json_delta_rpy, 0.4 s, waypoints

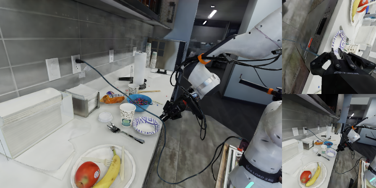R 435 25 70, 47 51 -73, 50 53 69, 26. Camera 194 641 484, 51 -76 -40, -80 -59 11

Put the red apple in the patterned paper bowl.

{"arm": {"position": {"x": 0.4, "y": -0.7, "z": 0.9}, "rotation": {"roll": 0.1, "pitch": -0.3, "yaw": 0.3}, "grip": 0.30}}
